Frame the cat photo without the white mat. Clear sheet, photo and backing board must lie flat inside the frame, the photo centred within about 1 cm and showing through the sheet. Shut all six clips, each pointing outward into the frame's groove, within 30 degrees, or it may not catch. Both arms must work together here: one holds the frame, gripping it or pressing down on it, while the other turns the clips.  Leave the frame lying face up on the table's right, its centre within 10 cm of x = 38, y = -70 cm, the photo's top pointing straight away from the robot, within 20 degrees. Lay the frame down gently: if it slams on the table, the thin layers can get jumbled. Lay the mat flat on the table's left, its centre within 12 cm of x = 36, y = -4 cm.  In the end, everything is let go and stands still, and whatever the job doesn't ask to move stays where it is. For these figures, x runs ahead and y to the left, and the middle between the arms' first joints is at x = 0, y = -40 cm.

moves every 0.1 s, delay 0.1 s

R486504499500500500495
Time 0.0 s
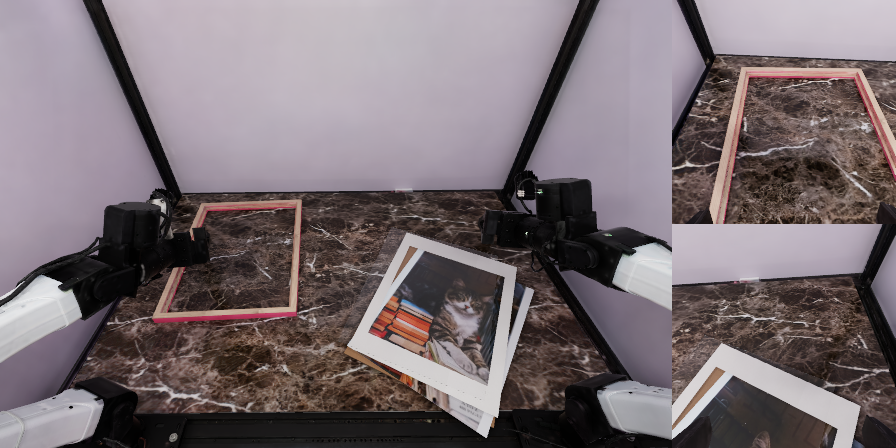C542 R589618383500555584600506496091 L419620376498550587600494506091

R471508498500499500495
R462511497
R462512498500502499494
R466508501502505499494
R469504503504507500500
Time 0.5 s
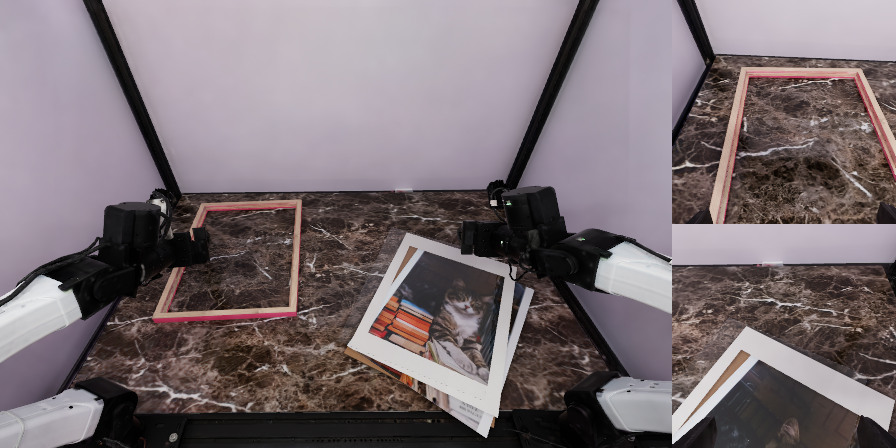C542 R574624380495559580600504503082 L419620376498550587600494506091

R467500504505507501495
R466495506507507502495
R465491507508507502500
R463488509508507503494
R461487509508507504494
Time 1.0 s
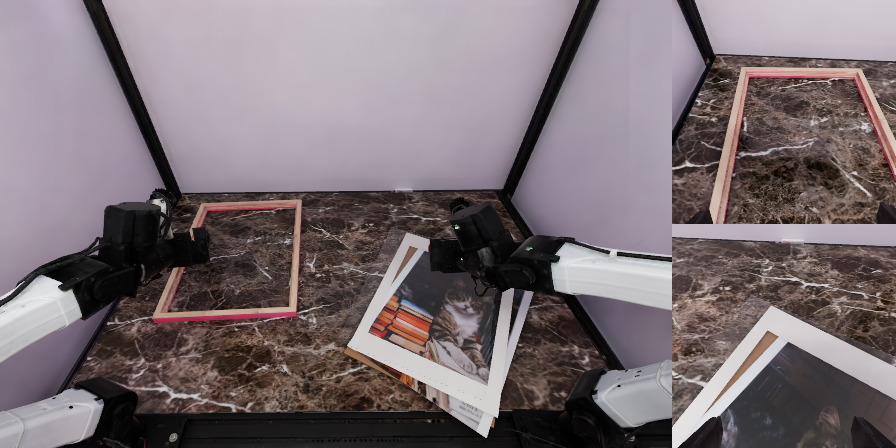C542 R558632378497561579600499504075 L419620376498550587600494506091

R462487509508507504500
R461490507508506504494
R460491507507506504494
R461491507507506504500
R459492506507505503495
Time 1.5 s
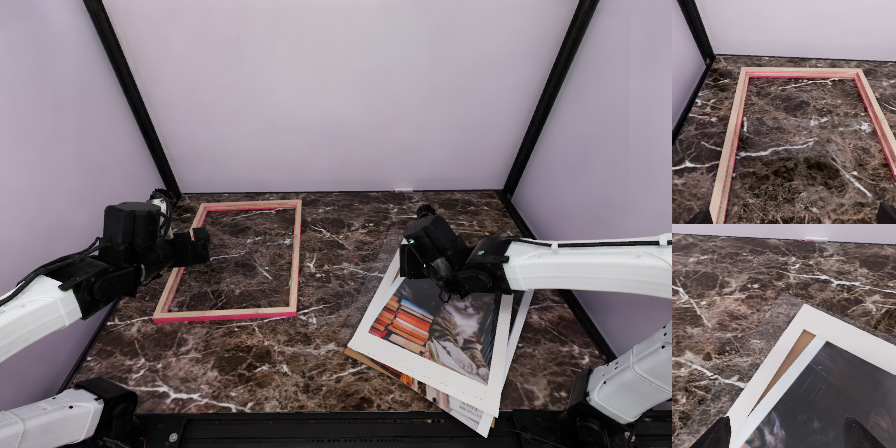C542 R542635377497561580600499505067 L419620376498550587600494506091

R460493505506505503495
R461495504506505502500
R461496504505505502494
R461497503505505501494
R463498502504505500500
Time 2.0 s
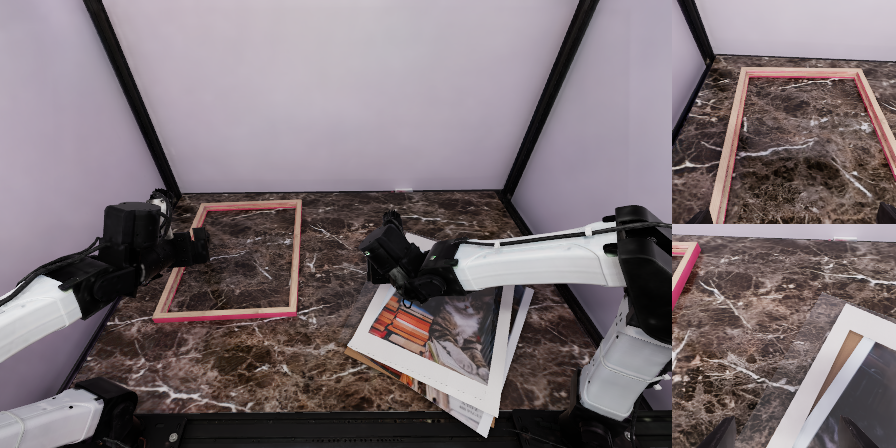C542 R524639377495559580600501505058 L419620376498550587600494506091

R463499502504505500494
R463500501504504499494
R465500501504504499500
R464501500504504498495
R463501500503504498495
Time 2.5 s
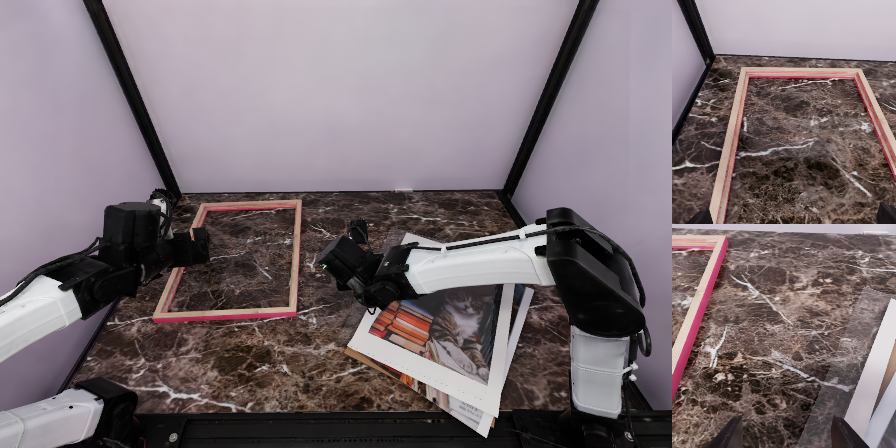C542 R507643376495559580600501506051 L419620376498550587600494506091

R464501500503504498500
R464502500503504498494
R465504499503504497494
R466503499504503497500
R467506500504503497495
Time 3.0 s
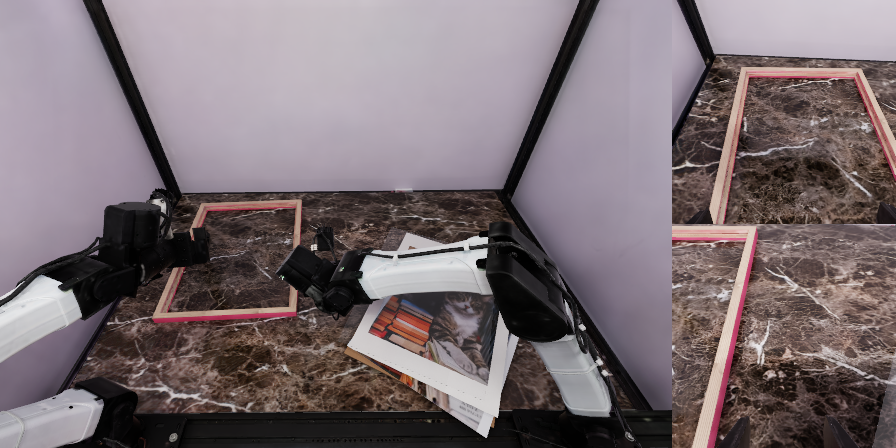C542 R489647375494560580600502506043 L419620376498550587600494506091

R469508501504503496495
R471507503504503497500
R482503503503504497500
R491505504503504496500
R495504507504504497500
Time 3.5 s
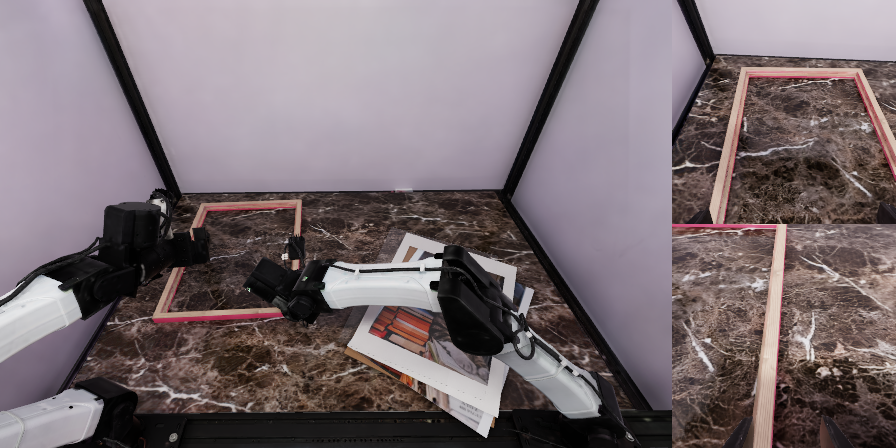C542 R477653375494560580600501507039 L419620376498550587600494506091

R496505509504503497500
R497506509504503497500
R498503509504503497500
R498499508504503498500
R499498507504503498500
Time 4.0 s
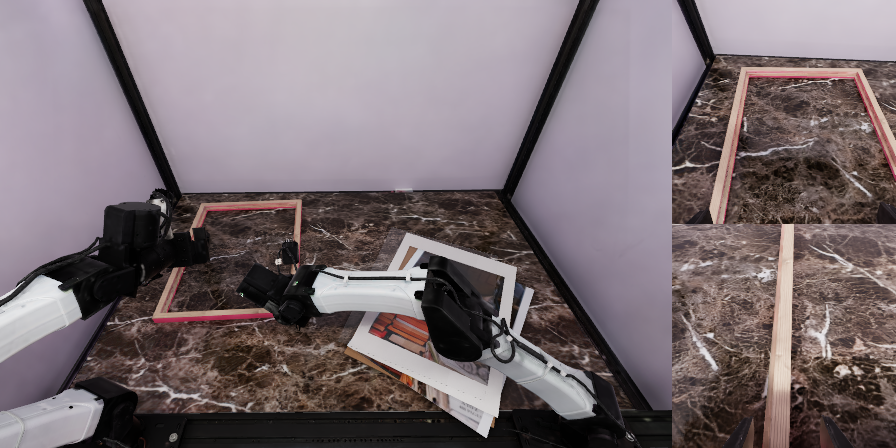C542 R473658377495560580600500507039 L419620376498550587600494506091

R500498507504503498500
R500499508504503498500
R501499508504503498500
R502497507504503498500
R504494506504503498500
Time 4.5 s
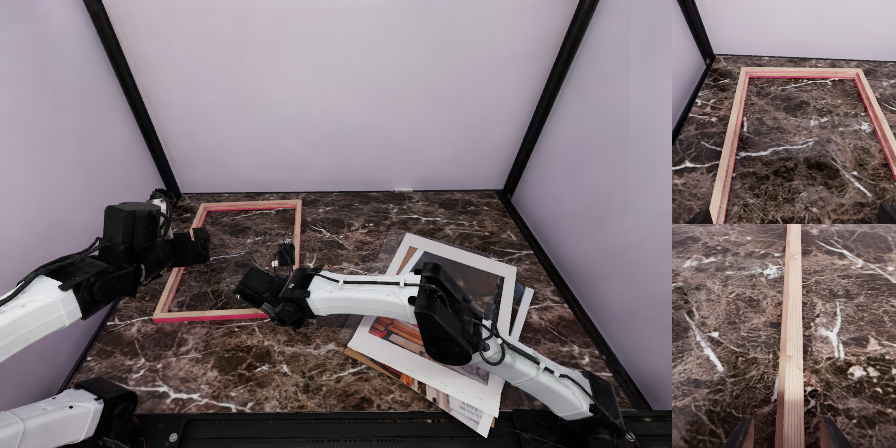C542 R471661377495560580600500507039 L419620376498550587600494506091

R505492506504503498500
R505491506505503498500
R505491506505503498500
R505491506505503498500
R504492505504502499500
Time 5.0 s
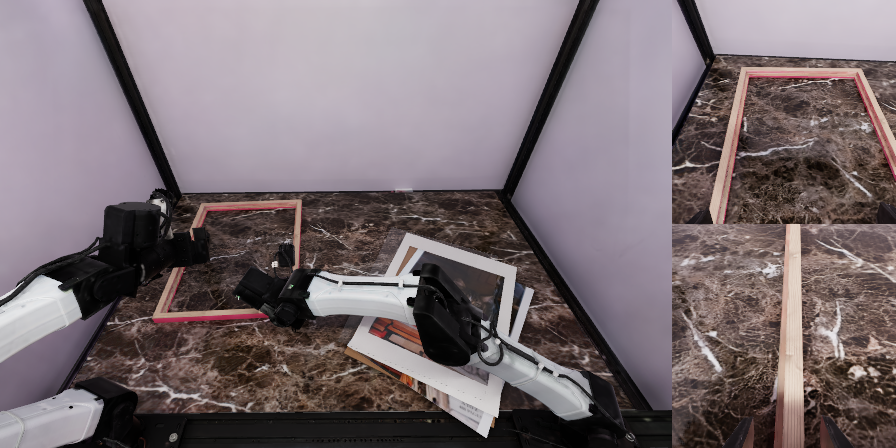C542 R472660378496559580600499506039 L419620376498550587600494506091

R503494504503502499500
R503497503
R502498502
hold
hold
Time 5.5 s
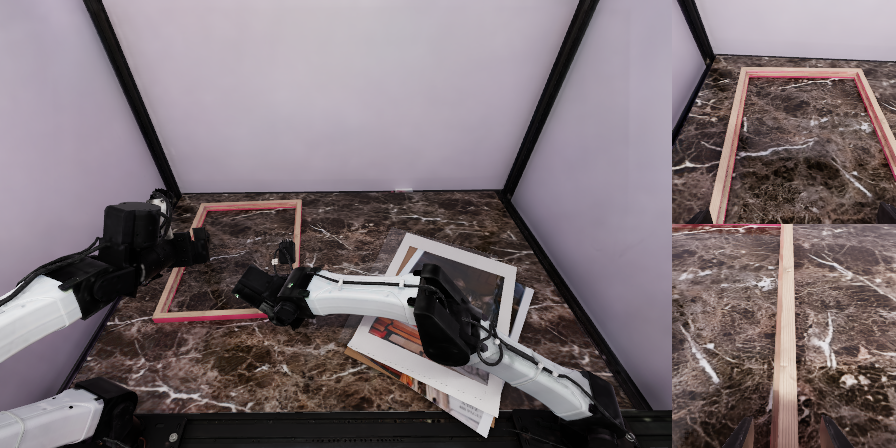C542 R472658379497557582600499504039 L419620376498550587600494506091

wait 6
R501508500
R501513500
R501517500
R500516500
R499515501
R499515501
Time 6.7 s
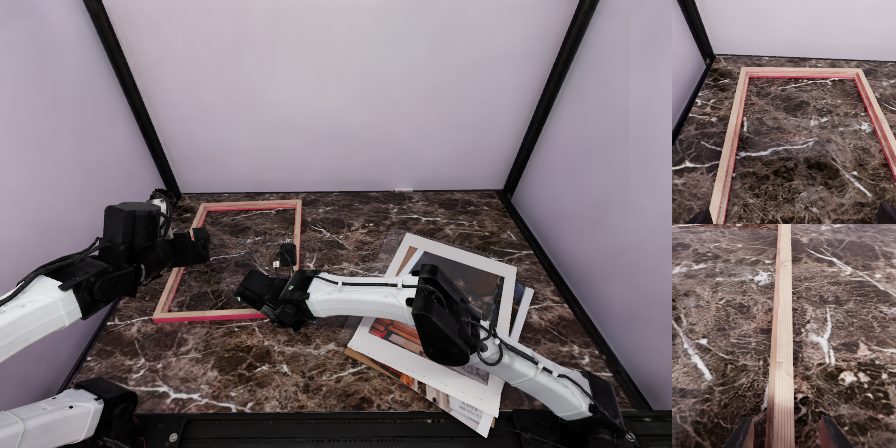C542 R473661379498557582600498504039 L419620376498550587600494506091

R499517500
R499518500
R499518500
R499516500
R499513500
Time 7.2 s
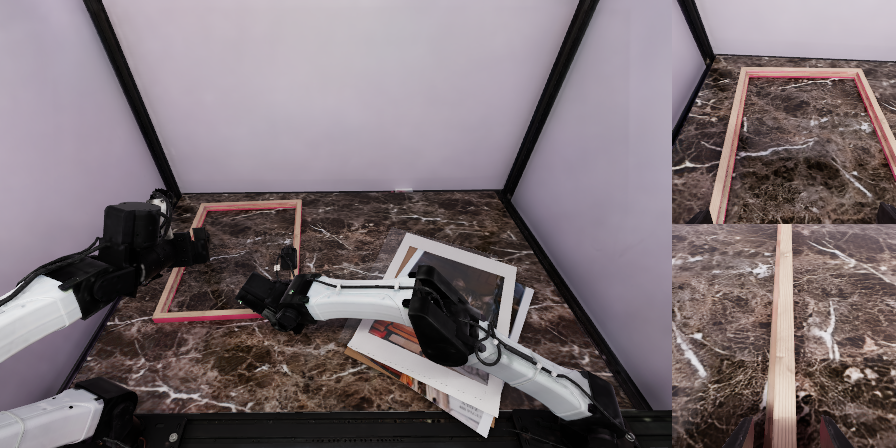C542 R473664379498557582600498504039 L419620376498550587600494506091

R499509500
R499508500
R499508500
R499508500
R500507500
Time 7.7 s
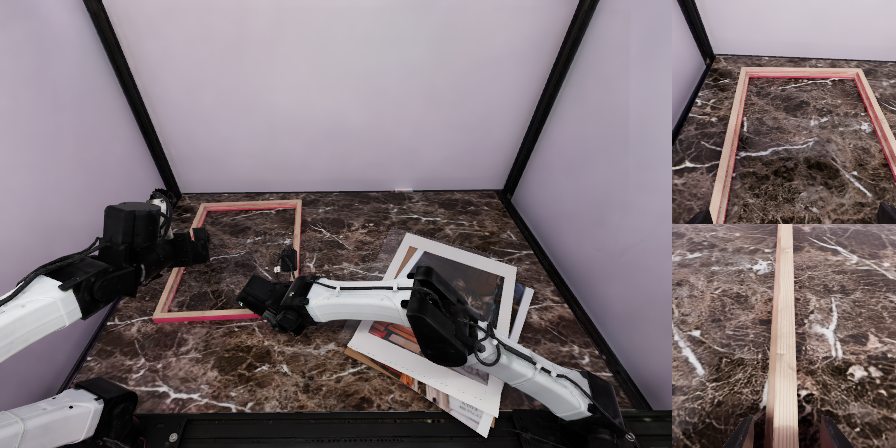C542 R473665379498557582600498504039 L419620376498550587600494506091

R500506499
R500505499
R501504498
R501504498
R502504498
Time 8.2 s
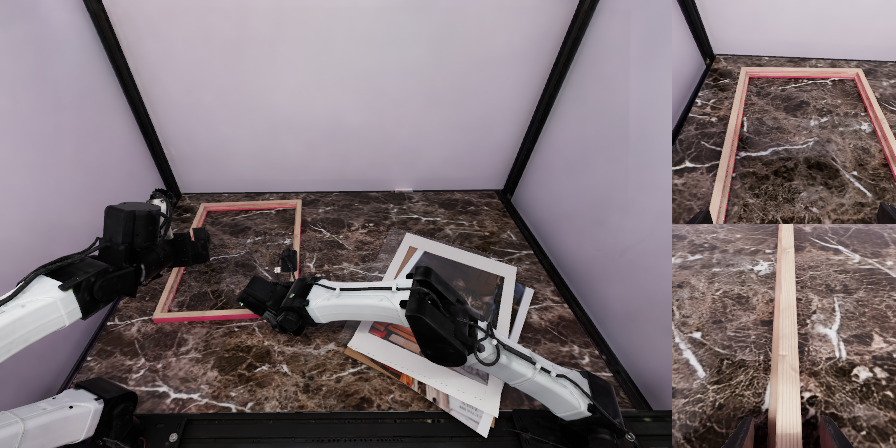C542 R472666379497556583600500504039 L419620376498550587600494506091

R501504498
R501504498
R501504498
R501504498
R501503498
R501504498
R501504498499499498461
R501503498499499498461
R502503498499499498479
R501503498499499498487
R501503499499499499487
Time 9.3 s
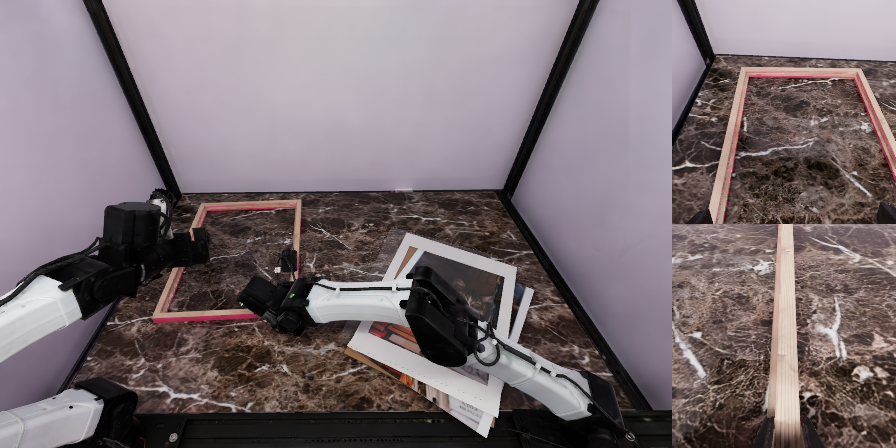C542 R472666379497556583600500503014 L419620376498550587600494506091

R501503499499499499487
R501502499
R501503499
R501503499
R501503499
R501503499
R501503499
R501503499
R501503498
R501503499
R501503499
R501502499
R501503499
R501503499
R504502499499496499490
R507502499499493499490
R510502500499488499490
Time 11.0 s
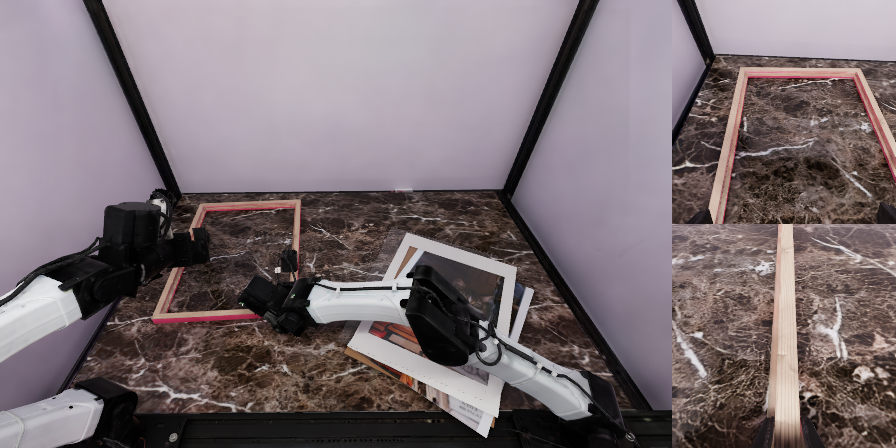C542 R473666379495556583600501506014 L419620376498550587600494506091

R510501501499485499490
R510501503499482499490
R500500500500500500490
R500500500500500500490
R497499502500505501490
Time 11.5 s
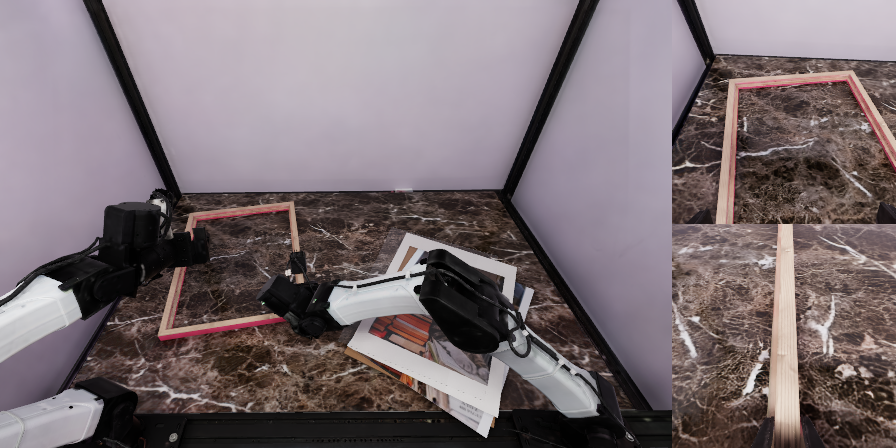C542 R476666378488556582599501515014 L419620376498550587600494506091

R502500500500503500490
hold
hold
R500487501
R499475501
R499464502501500501490
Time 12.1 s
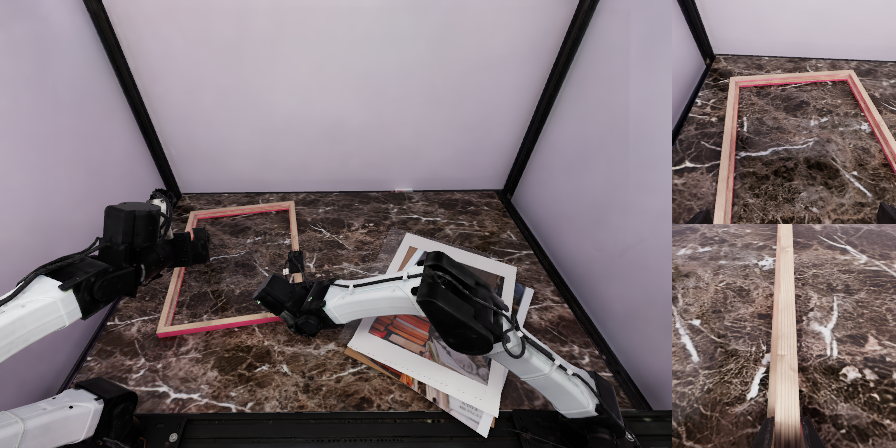C542 R476665378489557581599500513014 L419620376498550587600494506091

R500455503501498501490
R504458504502492502490
R508458504502487502490
R511461505502482502490
R506463506502479503490
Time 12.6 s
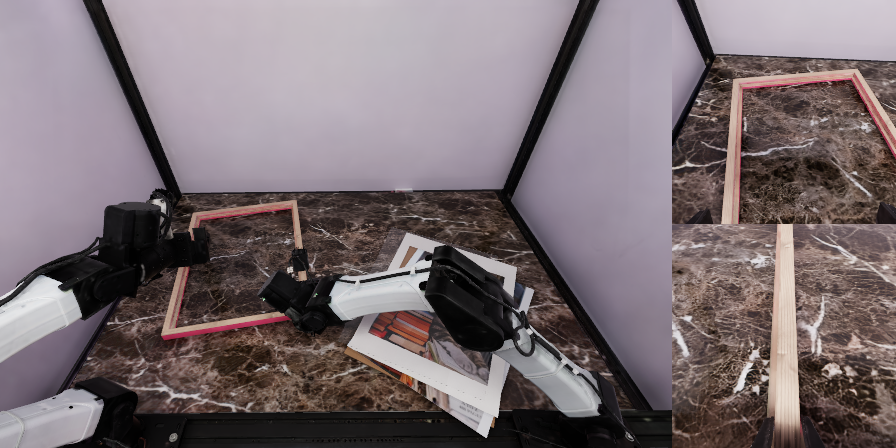C542 R482663378488559580598497517014 L419620376498550587600494506091

R500468505503477504490
R496470502503475505490
R494470500503473505490
R493469498504472504490
R492472497504471504490
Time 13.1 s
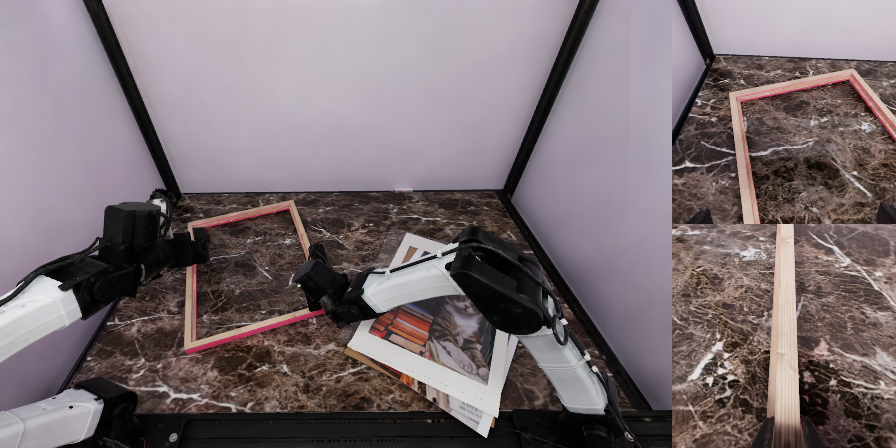C542 R490664380475562575594498534014 L419620376498550587600494506091

R492476497505471505490
R488480497505475505490
R485482497506481505490
R483485497506485504490
R485485497506489504490
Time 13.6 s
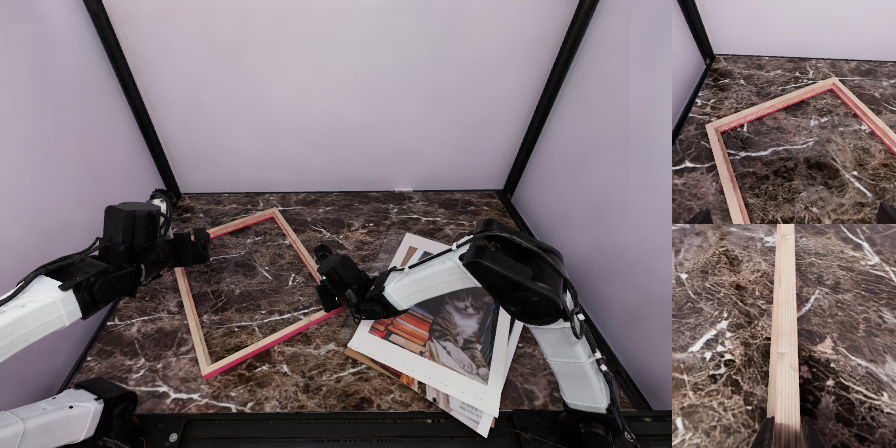C542 R491666380461562568586500550014 L419620376498550587600494506091

R487488498506491504490
R489491499505493504490
R489494499505493504490
R490497500505494503490
R490500499505494503490
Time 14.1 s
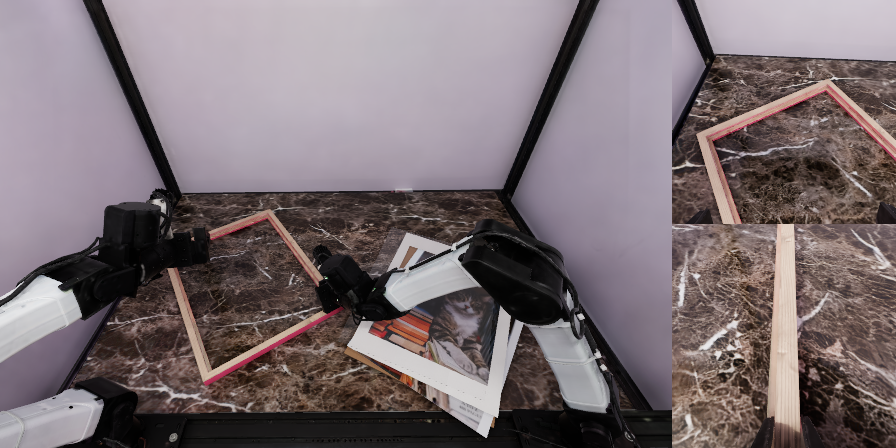C542 R490666379458561567585500553014 L419620376498550587600494506091

R491501499505494503490
R492501499504495502490
R493501499503495502490
R493501499503495501490
R494501498503496501490
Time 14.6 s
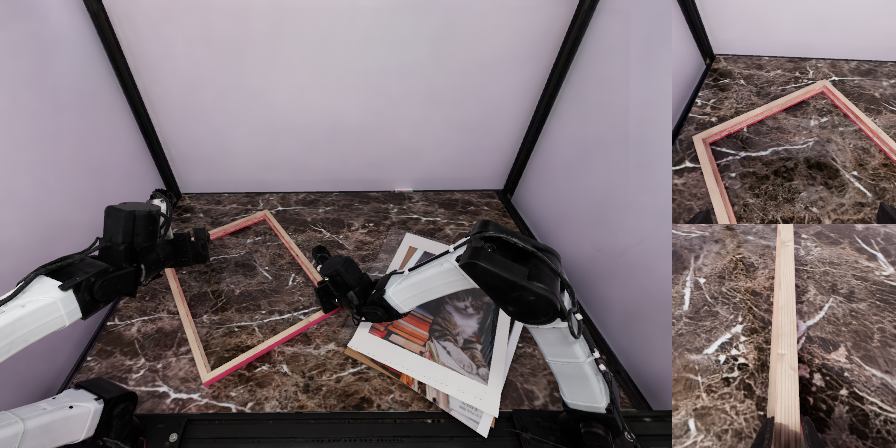C542 R490666380456559568584501554014 L419620376498550587600494506091

R494501498503496501490
R495501498502496501490
R496501498502496501490
R496501498501497500490
R497501498501497500490
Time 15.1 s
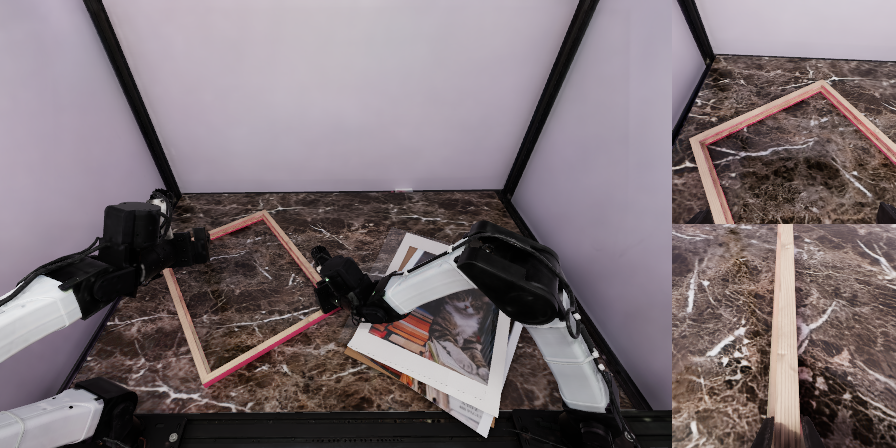C542 R489666380455558568584501555014 L419620376498550587600494506091

R497501498
R497501498
R498501498
R498501497
R499501498
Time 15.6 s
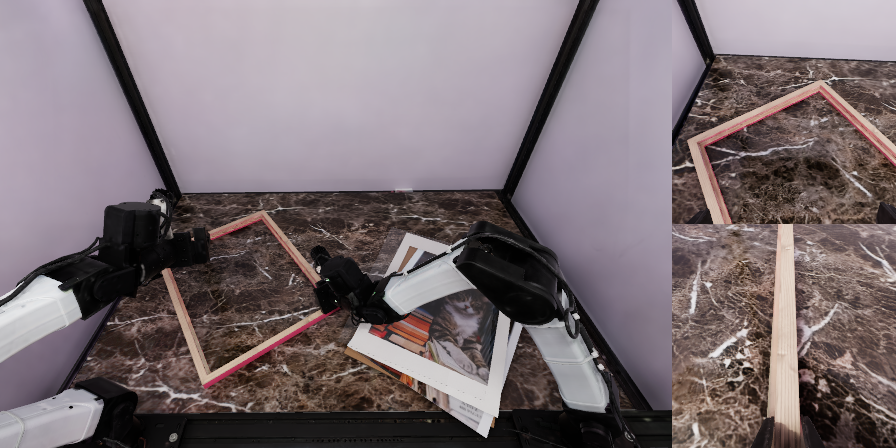C542 R488666380454557568583501556014 L419620376498550587600494506091

R499501498
hold
hold
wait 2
R501501499500499499519
R501501499500499499519
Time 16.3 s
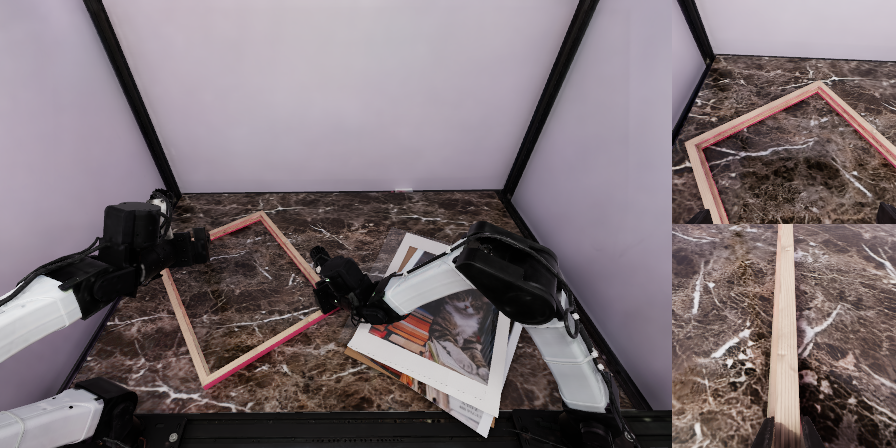C542 R488666380453557568582500557015 L419620376498550587600494506091

R501501499499500499517
hold
hold
hold
R501486499
R501470500
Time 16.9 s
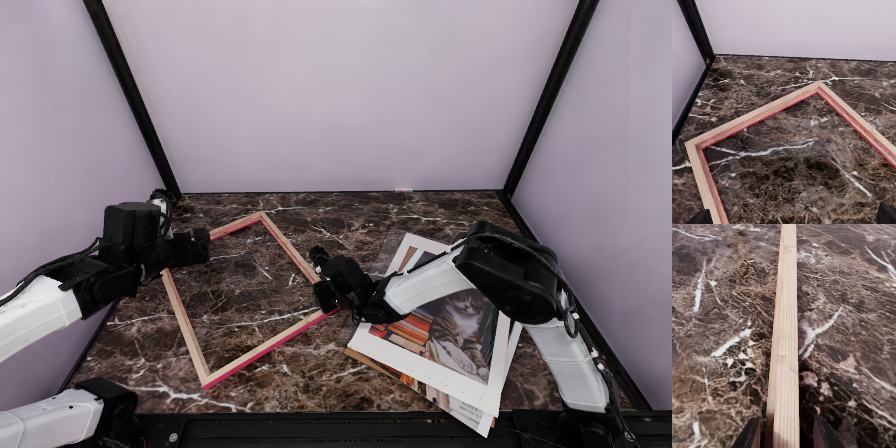C542 R488666380453557567582500558031 L419620376498550587600494506091

R500465500
R498449501
R494434504503501505500
R491428507505501507500
R486428510508502511500 L500500500500500500492
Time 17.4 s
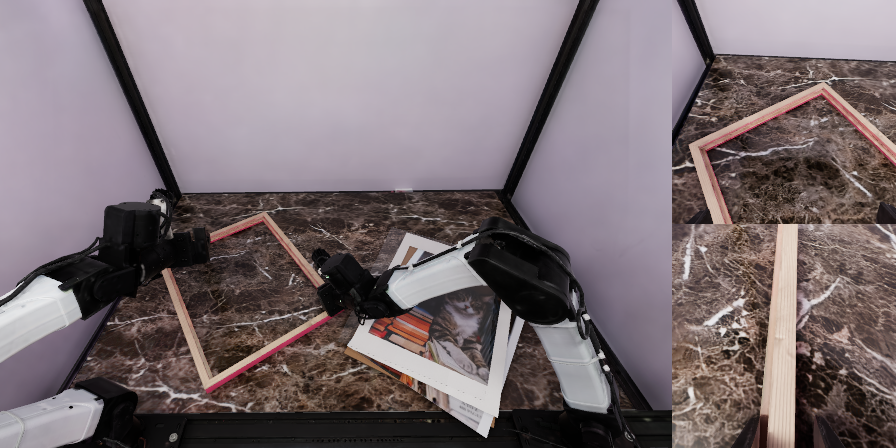C542 R493667376460569561581495559031 L419620376498550587600494506091

R481430514510502514500 L500500500500500500492
R479433516511502516500 L500500500500500500495
R478433517511502517500
R477431518512502518500
R476431518512502518500
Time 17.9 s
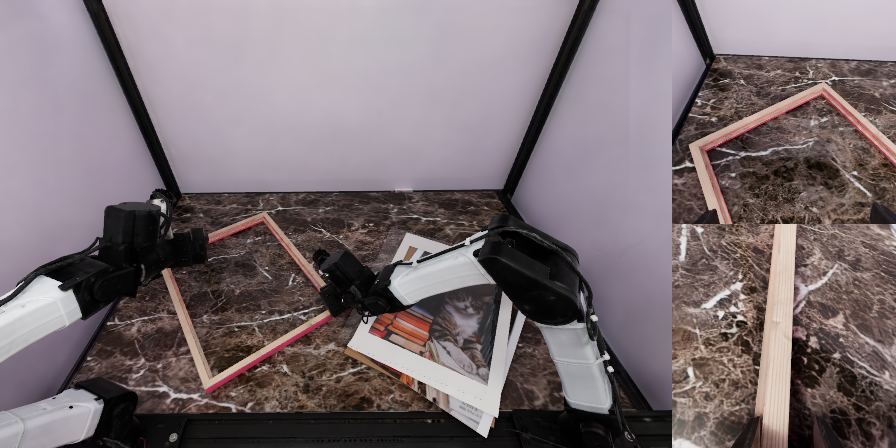C542 R494666375462571559580494559031 L419620376498550587600494506083

R478434517512502517500
R491437514510502515500 L515500502498504498500
R505448509507502510500 L530500505496508495500
R518461505504502505500 L544499507495511493500
R518483502 L536494506497509493500
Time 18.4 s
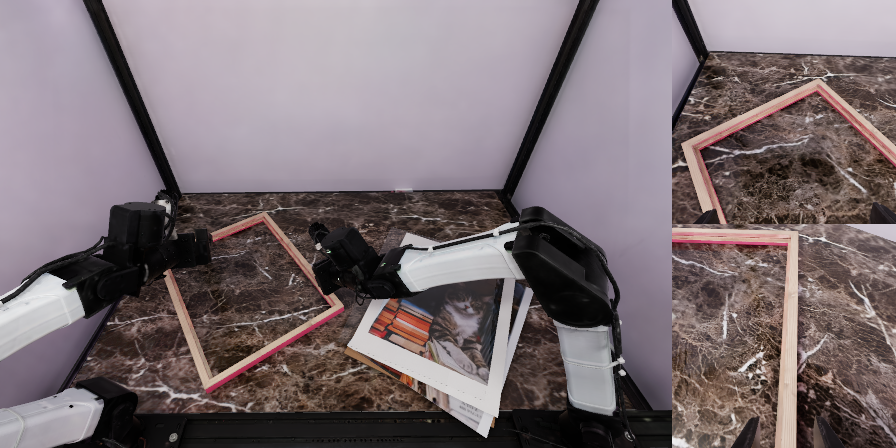C542 R489641378450556566581502559031 L425621377503553585600492501083

R532500500499502497506 L535492506497509491493
R544513500497502494506 L535489505497509489493
R552516499497502494500 L541488507496511487500
R553507500497501496500 L545492506494513486500
R550500499498500498500 L543495504493513485500
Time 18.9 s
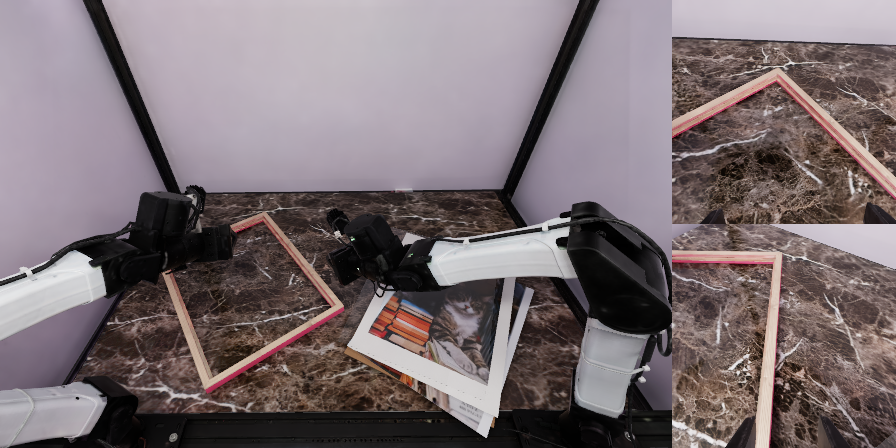C542 R502635378452556568582501557036 L438623379518558579598483490077

R546501497498499498500 L541495504493512485500
R547506496497498496507 L541494503493513485494
R547511495496498495507 L542493504493513484494
R547514495495497494505 L540492504493513484500
R548516494494497494505 L540492504493513484500
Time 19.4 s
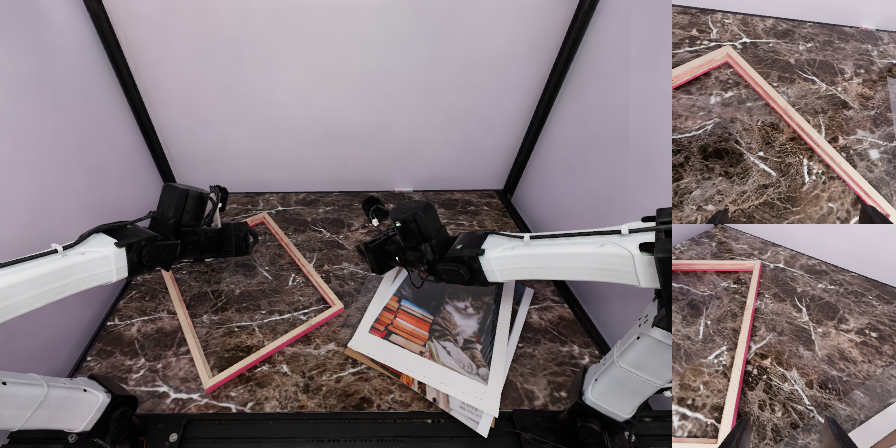C542 R519627378452554569583501556043 L450626381536564568593467482071

R548516493493496494500 L540491504494513483500
R546518493493496494500 L538491505494512483500
R546520492492495493500 L537491505494512483500
R546523491491494492500 L537490506493512483500
R545525490490493492500 L536489505494512484500
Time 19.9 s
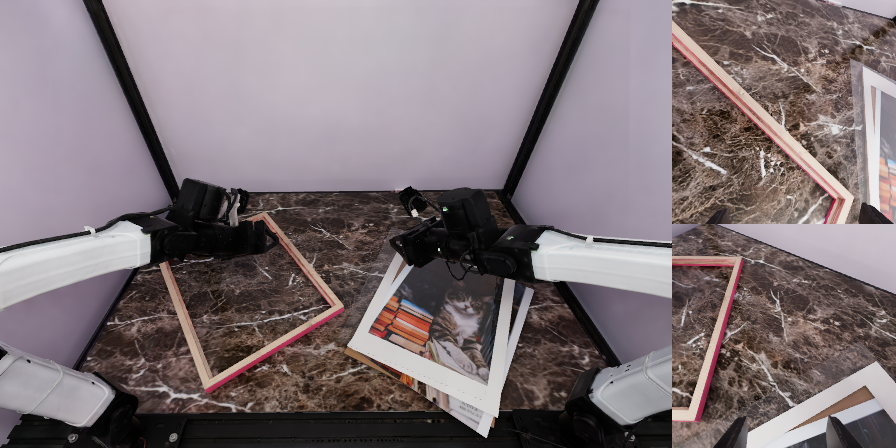C542 R537623378453555569582500557047 L461630381553565554584451476071

R545526490489492492508 L536489505493512484500
R545527489488492492508 L535490505493512484500
R543528488488491492505 L534490505492512484500
R542529486488491492505 L534491505492512484500
R541528485487490493500 L534491505491512484500
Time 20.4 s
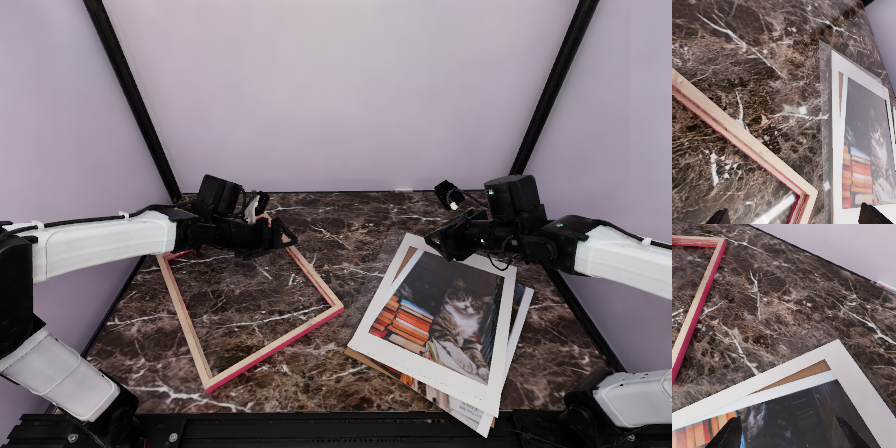C542 R556621378454561565581497559055 L472633383568563538573437474071

R540527485487490493500 L533491505492512484500
R540525486487490494500 L533492505491512484500
R539519487488489495500 L534492504491513484500
R536512489490489497500 L534491504491512485500
R536508490491489498508 L536492503490513485500
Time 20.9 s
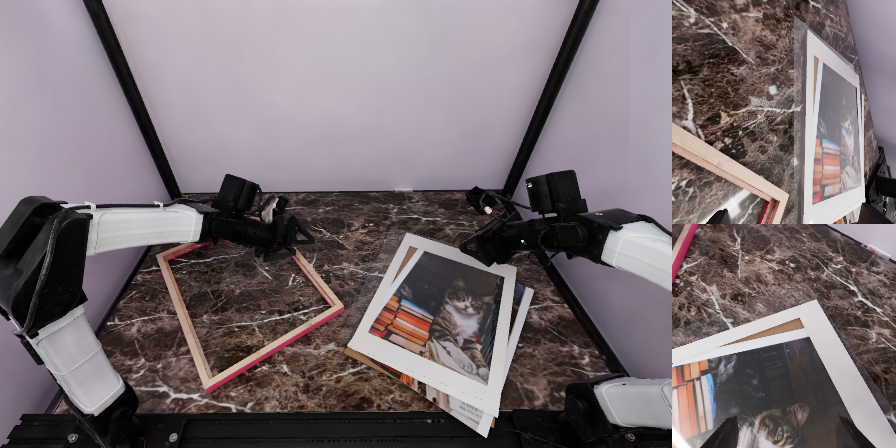C542 R575624376458570557578496562058 L483636385579557521561424477071

R535510489490488498508 L538492502490513486500
R534512489489489498505 L538493501490514486500
R535515489488489499505 L542495499489515486500
R535515488488489499505 L544496497488516486500
R534514489488489500500 L544496497489515487500
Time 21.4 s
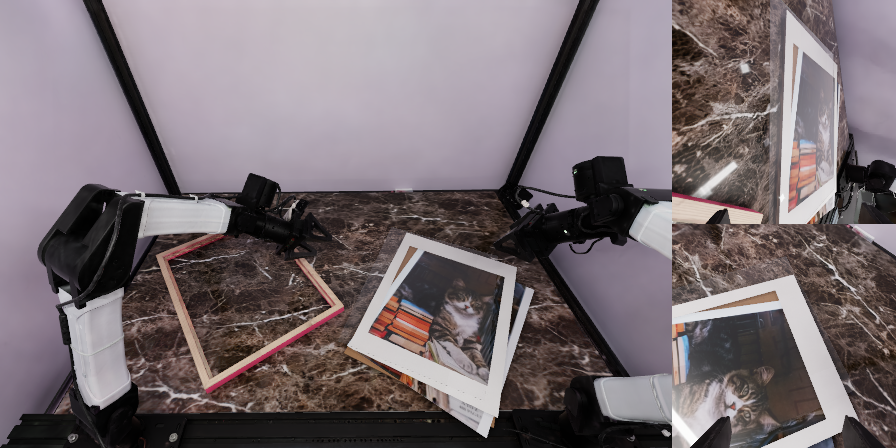C542 R593622375460576552574494567069 L495640389587549504549415483071

R519514490490490502500 L546497496489515487500
R504514490491491504500 L547498496489515488500
R493515490492493506500 L549498497488516487500
R493512493493496507500 L544508497491512490500
R494511496494497507500 L537516495493509493500
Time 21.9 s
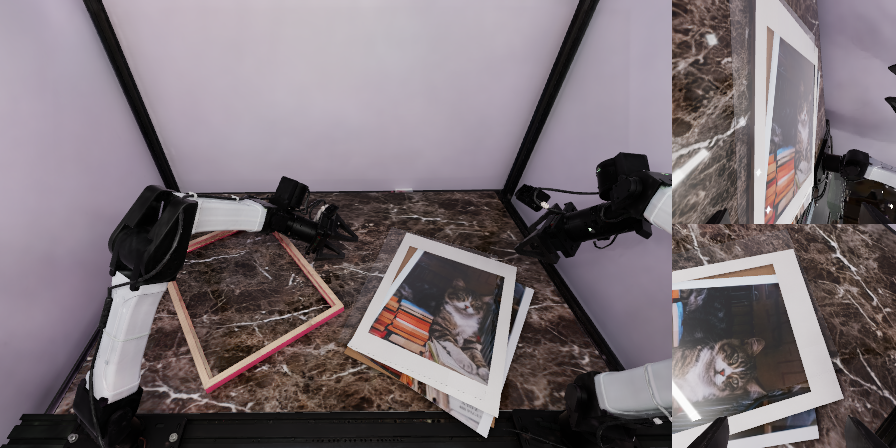C542 R599623373459579546569494572069 L512645391591539487538408487071

R495511498494498507500 L527516493496506495500
R497510499495499506500 L521513495499505495500
R498506499497500504500 L516509497501504495500
R499502499 L513506499501503495500
L512503499501503495500
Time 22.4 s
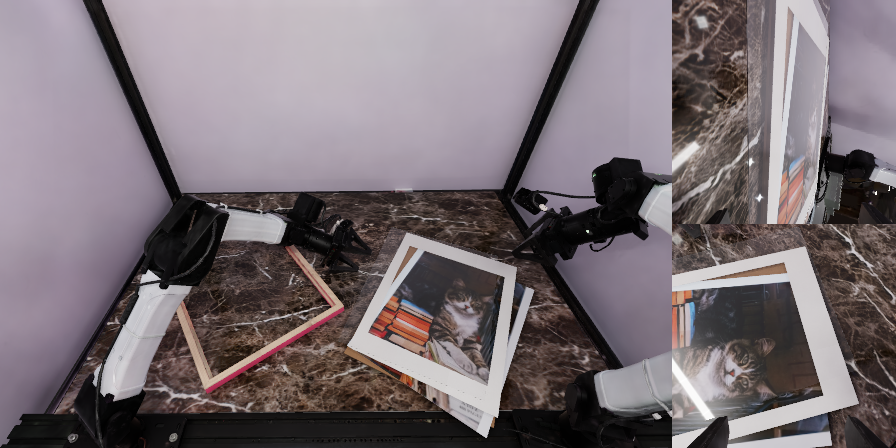C542 R598625373454579542568501573069 L518656390591538483537408491071

L510502498501503495500
R500501499 L509501497502504495500
R501502499 L508500497502504496500
R501502499 L507501496501504496500
R501502499 L506503495500504497500
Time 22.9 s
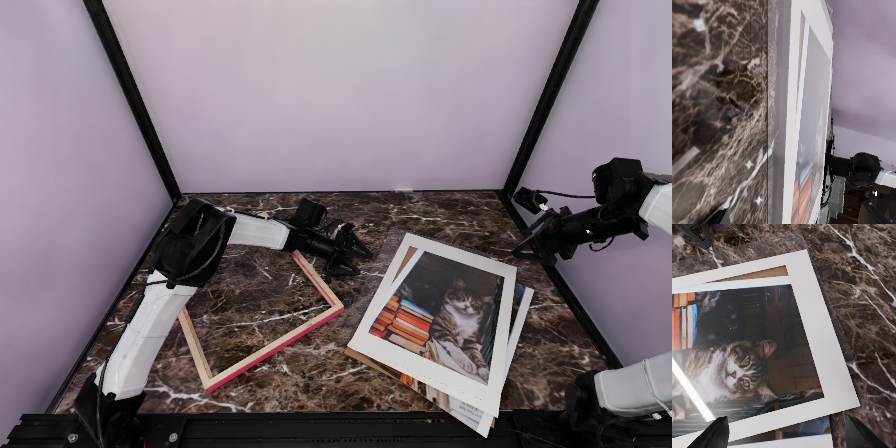C542 R598625373454578542568501573069 L519659391592537484536407490071

R500502499 L506505495500503497500
R500502499 L505509495500503498500
L505509494499503499500
L504509494498503500500
L503509494498502500500
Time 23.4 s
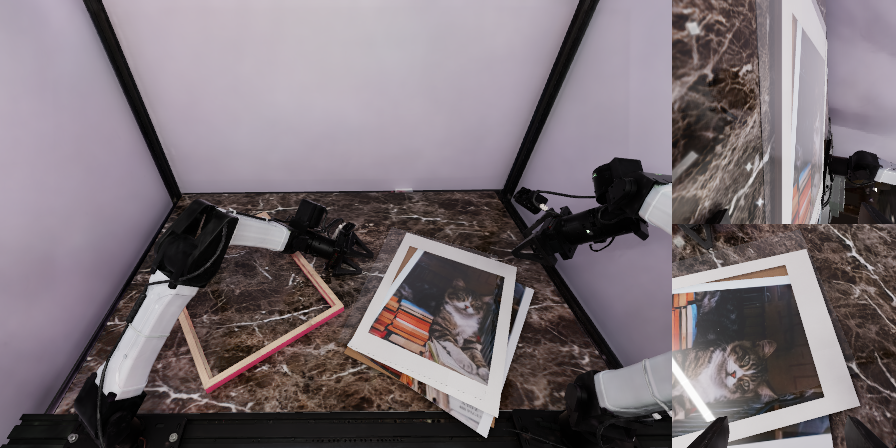C542 R598625373454578541568501573069 L519659391593534484533406488071

L503509494498502501500
L502509494498502501500
L502509493498502501500
L502509494498502501500
L502508494498502501500
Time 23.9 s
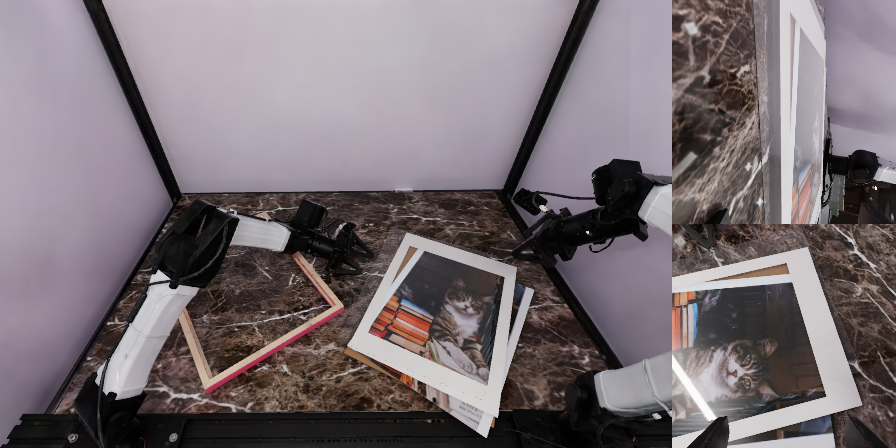C542 R598626373454578541568502573069 L520659391593533483532406487071

L501508494498501502500
L501508494498501502500
L500508494498500502500
L500508495498500502500
L499508496498500502500
